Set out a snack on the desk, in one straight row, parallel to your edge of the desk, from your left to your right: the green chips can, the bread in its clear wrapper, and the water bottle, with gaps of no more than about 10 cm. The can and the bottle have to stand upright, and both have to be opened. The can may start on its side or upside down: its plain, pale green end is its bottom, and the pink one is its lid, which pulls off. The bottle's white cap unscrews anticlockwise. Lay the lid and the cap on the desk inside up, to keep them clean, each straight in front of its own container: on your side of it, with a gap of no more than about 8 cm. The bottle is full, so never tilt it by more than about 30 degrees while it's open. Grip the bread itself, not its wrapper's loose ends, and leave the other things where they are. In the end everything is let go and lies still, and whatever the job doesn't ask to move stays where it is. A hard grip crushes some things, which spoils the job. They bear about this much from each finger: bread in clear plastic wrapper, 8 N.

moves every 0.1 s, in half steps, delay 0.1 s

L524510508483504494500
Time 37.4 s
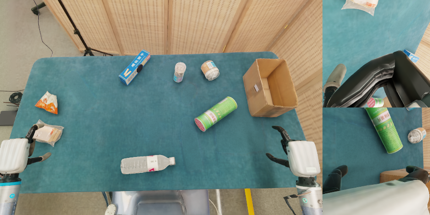C568 R596652279461573557503439580096e613593198 L391655281539575554493444583098e378588202

L548520513465506489500
L571530519444508486500
L583540516433506486500
L578544505431502493500
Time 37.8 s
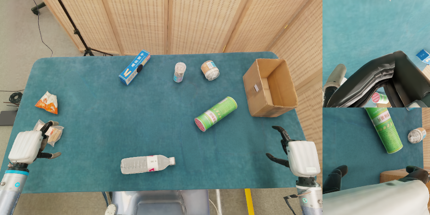C568 R596652279461573557503439580096e613593198 L402660284547583529492471595098e380576210

L565546494435496500500
L554544485442494502500
L549542479445492502500
L555538474452494506500
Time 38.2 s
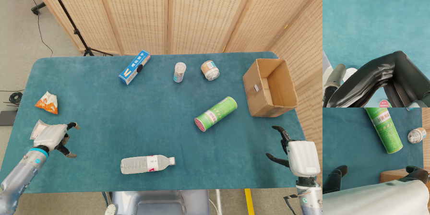C568 R596652279461573557503439580096e613593198 L414669282546588491490515598098e390561225

L572530475457496507500
L602518475467502509500
L620508477477506513500
L630496479489510515500
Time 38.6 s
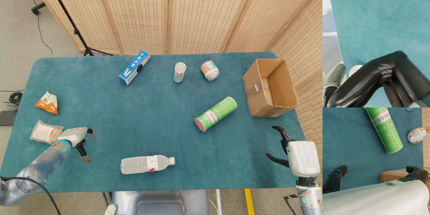C568 R596652279461573557503439580096e613593198 L430675277540586468487540591098e410554242

L627488481496510517500
L624482484503512519500
L627478487506512519500
L618482484506512519500
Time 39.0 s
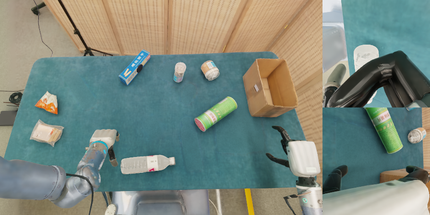C568 R596652279461573557503439580096e613593198 L455672274527589464489540591098e440552251

L615484486508510517500
L604498480505508517500
L597508479505506514500
L555528477501504507500
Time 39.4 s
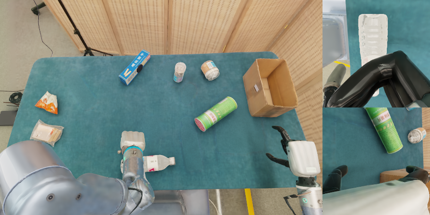C568 R596652279461573557503439580096e613593198 L477671271513593467490535593098e465553247

L518540478
L498526489
L499508499
L498500504
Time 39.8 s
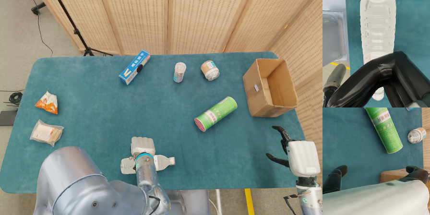C568 R596652279461573557503439580096e613593198 L482676267511594466491535593098e473559245

hold
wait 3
L500514494
L500528492
L501540486
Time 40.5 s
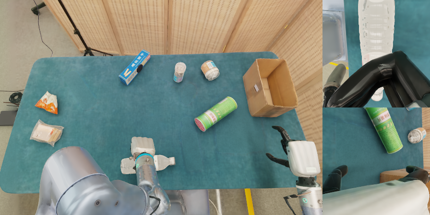C568 R596652279461573557503439580096e613593198 L482678267511594467491534593098e474561246

L501542486
L499538484
L500532489
L500518494501500501460
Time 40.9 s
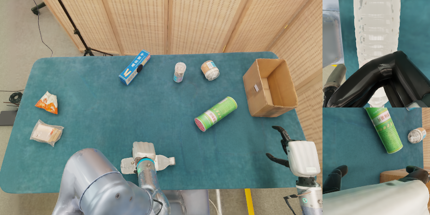C568 R596652279461573557503439580096e613593198 L482685264511594466491535593098e477568246

L500506497501500501460
L500500497500500500460
L500500497499500499460
L501500499500500500460
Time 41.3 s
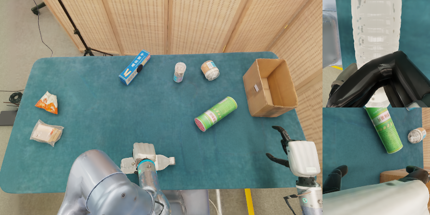C568 R596652279461573557503439580096e613593198 L482687264511594467491534594059e478570246

L500500500500500500460
L500500500500500500460
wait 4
L500480500
L500460500
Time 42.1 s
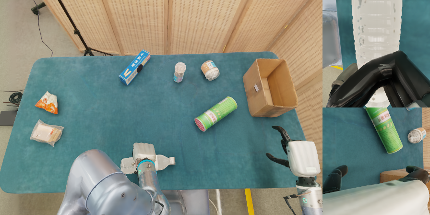C568 R596652279461573557503439580096e613593198 L482686264510594467491534593059e477569246

L516438523508500488490
L531428545517500477490
L545440570522502458490
L555458583525504444490
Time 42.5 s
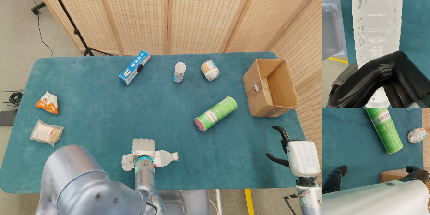C568 R596652279461573557503439580096e613593198 L487676269523593472494530595059e471562248

R476498503502498485468 L552468580522504439490
R453496508505496471468 L549470571518502437490
R422490512507492461488 L546470559517496433490
R409490513510492452500 L543468550517490430490
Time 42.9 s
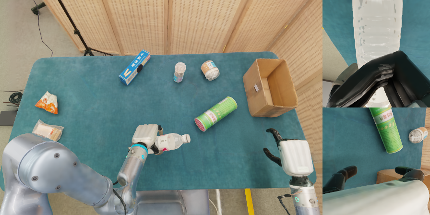C568 R590652280474577558491438578064e613595200 L498669283563576484504517598059e453568256

R396486508512490451500 L542468534516486428490
R395484504513490450500 L541466527517482427490
R392478498516488450500 L543466520517484427490
R390476493518486448500 L545466516516486426490
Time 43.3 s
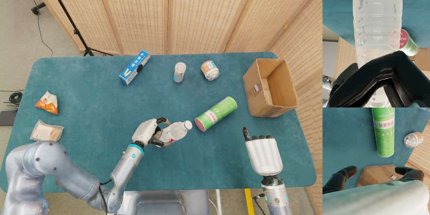C568 R571649282503576565462441571064e611600203 L506664289594535499498507600059e438590258

R386472485521486448500 L538490511514490438490
R383468480523484449500 L529516508511494449490
R379470481525486447500 L517530504507498472490
R379472484528488445500 L509536498505500493490
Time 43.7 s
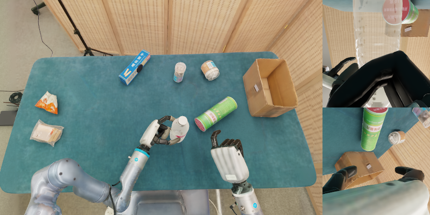C568 R549643279526558577433453558064e606610206 L512665292600495507493502600058e436612251

R379482492529490443500 L503516500
R385490499531492442500
R392504510531496439500 L503488503
R400512518531500439500 L501490504
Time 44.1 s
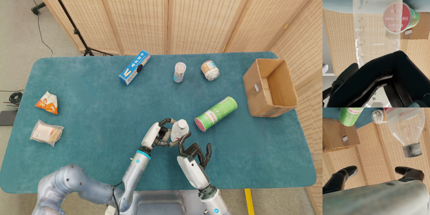C568 R526639278541522588414477546064e597623209 L513669291600494507493501600058e437617248

R419514518525500450500 L501490504
R434512514519498461500 L501490504
R466506510509500481500 L501494501
R500500500500500500500 L500500500
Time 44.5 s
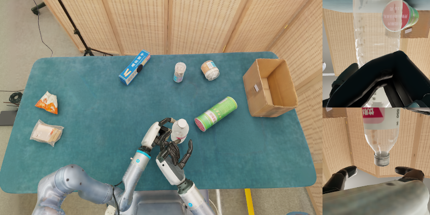C568 R513641281544494590410498544064e588631212 L513668292600493507493500600058e437617248

R500500500500500500500 L500500500
R497498497
hold
R506498500
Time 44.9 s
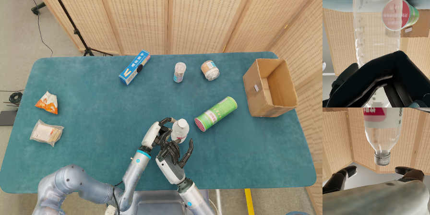C568 R514641281545492589411499545064e588631212 L513668292599493507493500600058e437617248

R503500500
hold
hold
L500506500
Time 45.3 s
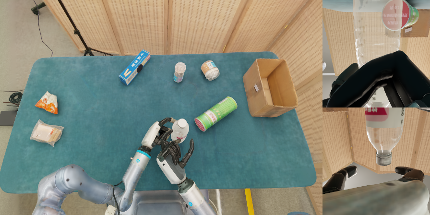C568 R514641281545492589411499545064e588631212 L513668292599493507493500600058e437617248

L500512500
R499506514 L500518497499500501490
R496514528503500497500 L502518496
R498516540 L501510499
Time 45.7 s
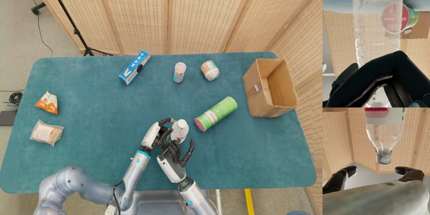C568 R514642283545491589411499545064e588630213 L513670292600493507493500600058e437618247

R503514541 L500504500
R508506536
R510502529
R506500516500500497460
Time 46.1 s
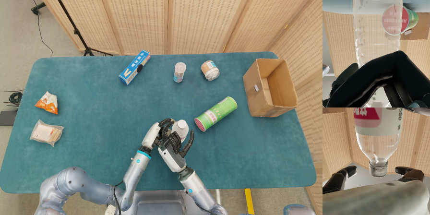C568 R516644290545490589411499545064e587630217 L513671292600493507493500600058e437619247

R503500506500500497460
R499500501500500500461
R499502501500500500475 L499502501
R499502501499500501475
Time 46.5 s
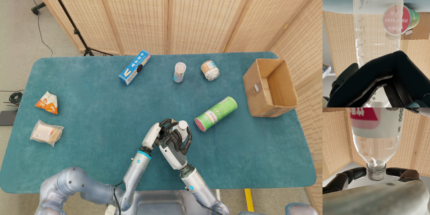C568 R516644292544489589411500545030e587629217 L513671291600493507493500600058e438619247

R500500500499500501475
R500500500
hold
hold
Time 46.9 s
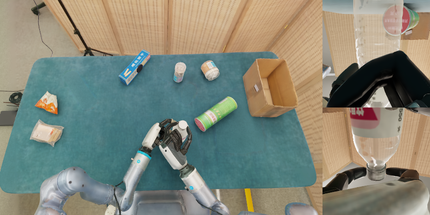C568 R516644292544490589411500545030e588628218 L513671291600493507493500600058e437619247

hold
R500500500500486500490 L499502501501510501490
R499500499500470500490 L498502504501520501490
R500500497503456497490 L500502503500528503490
R500500497503450494490 L500502503500530503490
R499500496505446493490 L500502503501534501490
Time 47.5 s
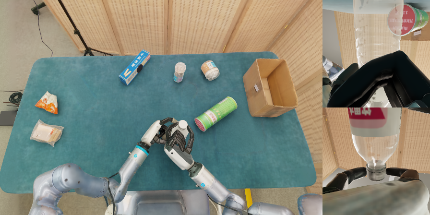C568 R516644292523492597403498523030e592619225 L513671292599493493507501600058e435615249

R499500496504444496490 L500502503501536501490
R499498496504446496490 L500502503503534503490
R499498496504448496490 L500502503504534504490
R499498496504454496490 L501502501503530503490
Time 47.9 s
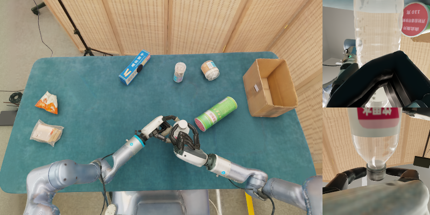C568 R517644292485491598401498485030e591609235 L513671293595492470530501595058e434612251

R497496494503460497490 L501502501503526503490
R496486493501476499490 L500504497503514503490
R496476493503492500490 L502504496503506503490
R497462494 L502504496
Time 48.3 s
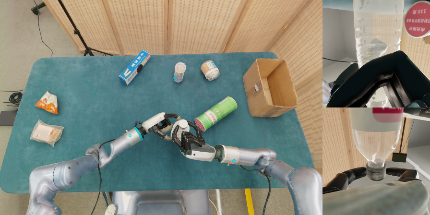C568 R517642292464490593407500464030e586609240 L513671294590494458543500590058e436613251

R497454497 L502504496
R497470497 L502502496
R500492500 L502502496
L502502496
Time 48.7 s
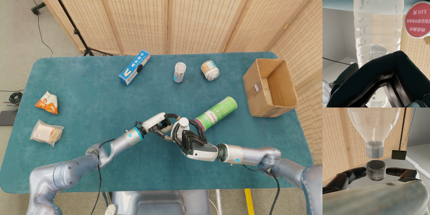C568 R516635291464490593407500463030e589602241 L513671294590494457543500590058e436613251

L502502496
L502502496
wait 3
R499506490480502505490 L500502500500500500540
R499512479461504511490 L500502500500500500540
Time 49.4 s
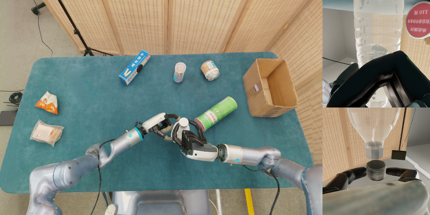C568 R516635291464492593407498463030e590602240 L514671293590494457543500590059e436613251

R503518468445506520490 L500502500500500500532
R503522462434508526490 L499502499500500500511
R505540458428508525490 L484500506500500500506
R511552462430512524490 L470498514
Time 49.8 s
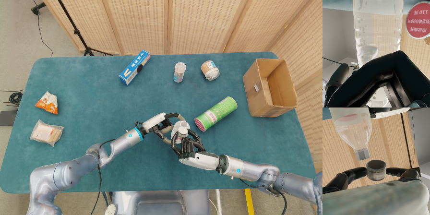C568 R516639283465525590409470473030e594601237 L513671293590493457544500590090e436613251

R516552467432516530490 L449490525
R516560467431518531490 L438486530
R518570472432522533490 L423480519506494503500
R521574475435524535490 L415478505508492503500
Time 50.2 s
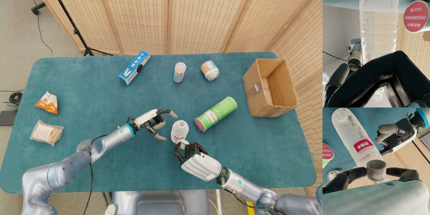C568 R518650276464559572417445504030e597605231 L503669297590494457543500590090e431612250

R516570479435524535490 L402470497508490500500
R512562481436524534490 L394470494511490503500
R506556486436524534490 L386466488513488505500
R502552487435524535490 L382464487513488505500
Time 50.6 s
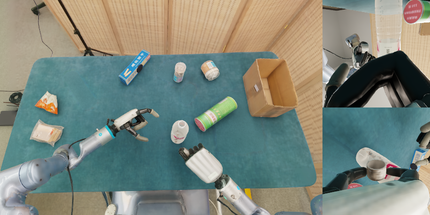C568 R521663272456577545436437545030e598612224 L484663295592499462538494592090e419605250

R498544491436526537490 L377464485513486505500
R493540493438528536490 L377464485514484506500
R489536494439530537490 L376462483511482506500
R489534494440530539490 L376462483512480508500
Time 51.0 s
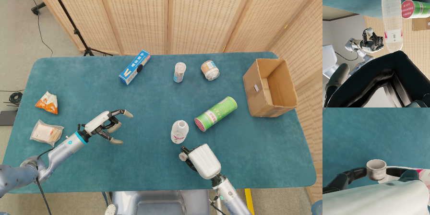C568 R520672269440578518463453580030e599615221 L460656292596505471530487595090e405598245

R487534495443534541490 L376462483512478510500
R487536495446536542490 L378460482509476510500
R486542494450538543490 L397466486507478510500
R489548494454540542490 L416472488505482509500
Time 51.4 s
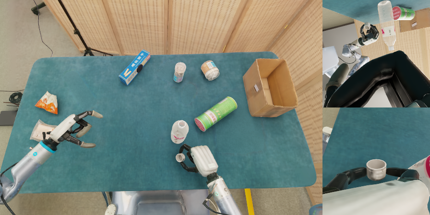C568 R517679269421561507495483598030e597619218 L437648288598514486516481597090e394591238

R493554495472524523490 L455484495504490504500
R499556499490508507490 L483496499
R499544501
R496532498
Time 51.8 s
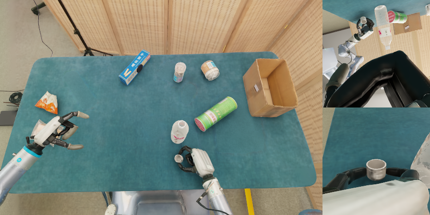C568 R517689268415551509511500599030e594625214 L429646287598516492511479597090e391588234

R496516498
R497506497
hold
hold
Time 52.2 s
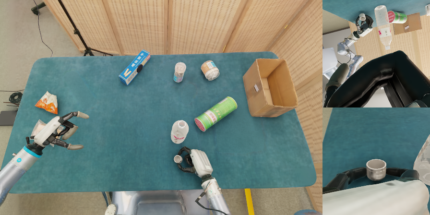C568 R516692268414551509511500599030e592626214 L429646287598517492511479597090e391588234

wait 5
R500500500500502500531
R500500500500500500531
R500500500500500500522
R501500501500500500506
hold
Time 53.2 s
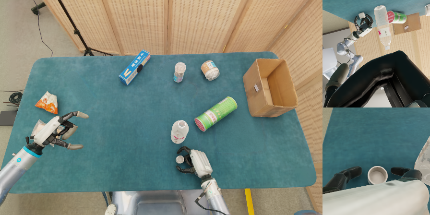C568 R516692268414551509511500599049e592627213 L429646287598517492511479597090e391588234

hold
hold
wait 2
R506484500
R510468499
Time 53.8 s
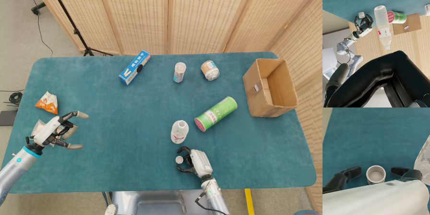C568 R516692268414551509511500599049e593626214 L429646287598517492511479597090e391588234

R521452502502500496500
R531444501500498492500
R560454515507492469540
R585468525512486448540
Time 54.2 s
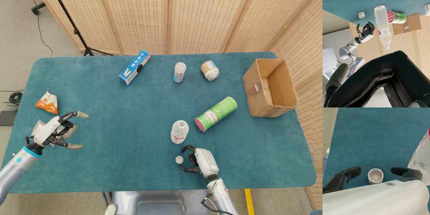C568 R521682268418556508508498600059e598618215 L429646287598517492511479597090e391588234

R596476539512484440525
R591480546513480437509
R572478572518472443505
R551478594522466447500
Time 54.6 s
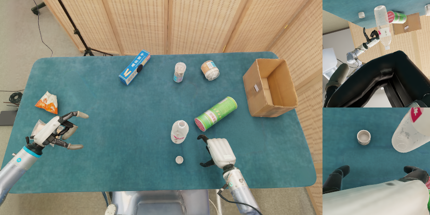C568 R539678277448585506491488599089e603601224 L429646287598517492511479597090e391588234

R542472608521466446500
R537468608518468446500
R544462607517472441500
R550462598515476437500
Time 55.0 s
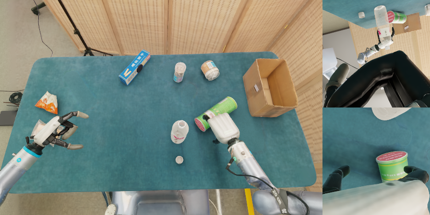C568 R549672298484598511462484591090e598585236 L429646287598517492511479597090e391588234

R547480587511480441500
R542500578508482447500
R522528542503488470500
R501546510500496494500
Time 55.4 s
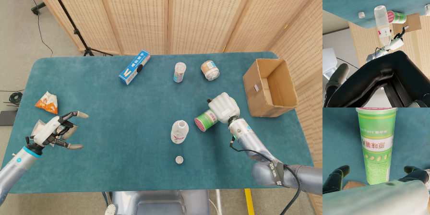C568 R559669316521596520446494584090e591576243 L429646287598517492511479597090e391588234

R495538491
R497514494
hold
hold
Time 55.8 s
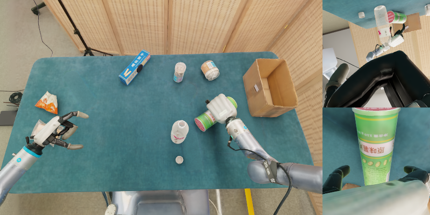C568 R559674316522595520445495583090e589581245 L429646287598517492511479597090e391588234

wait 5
R500516500
R500530500
R500542497
R499546499
R499542499
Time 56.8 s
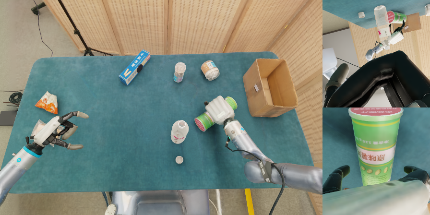C568 R559680317522595520445495583090e589586245 L429646287598517492511479597090e391588234

R499536499
R500520500499498499460
R500508497499498499460
R499500499500500500460
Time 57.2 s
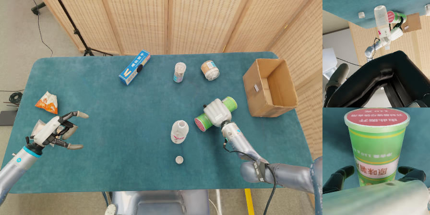C568 R558685316522595520444496583073e588591245 L429646287598517492511479597090e391588234

R501500499500500500460
R500500500500500500460
R500500500500500500460
hold
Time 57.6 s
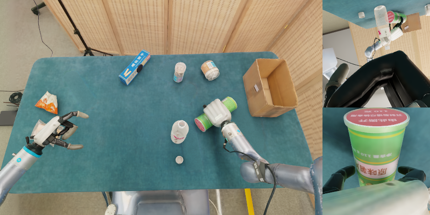C568 R558685316522595520444496583072e588591245 L429646287598517492511479597090e391588234

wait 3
R500480500
R500462500
R481440512500504511490
R460432518498506521490
R428440525494508532490
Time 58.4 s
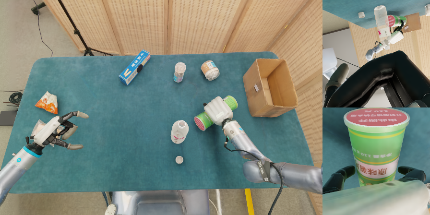C568 R555678316517597518446494584072e588585246 L429646287598517492511479597090e391588234

R411454527491512541490
R393460528490512548490
R386464529491512552490
R380464518489508551490
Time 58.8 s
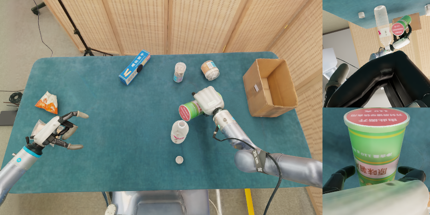C568 R537669322488599511456485589072e585581248 L429646287598517492511479597090e391588234

R381462506490506548490
R383456491491504544490
R385454478493502539490
R390452463496500534490
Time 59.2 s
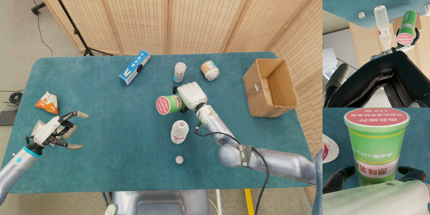C568 R513661321457590505466479592072e581585250 L429646287598517492511479597090e391588234

R393452454499498531490
R395460447494498532490
R393466446490498534490
R391480443483498537490
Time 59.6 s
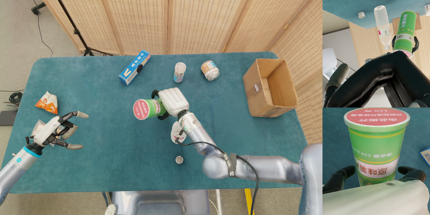C568 R491653312437578501471475592072e576589252 L429646287598517492511479597090e391588234

R388490443478496542490
R389506444471498543490
R390514446468498543490
R397526448469500540490 L500502500494490497500
